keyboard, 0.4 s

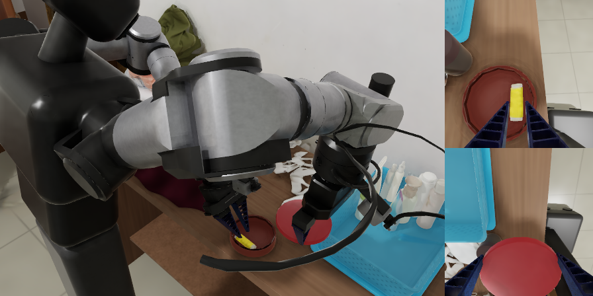R 182 625 519, -1 100 0, -68 -1 -74, 96. L 47 747 607, 46 77 -45, -70 -1 -72, 24. Camera 790, 0 64 77, 100 0 0

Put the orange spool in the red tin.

R> x16 L> a7 r30 w7 z4
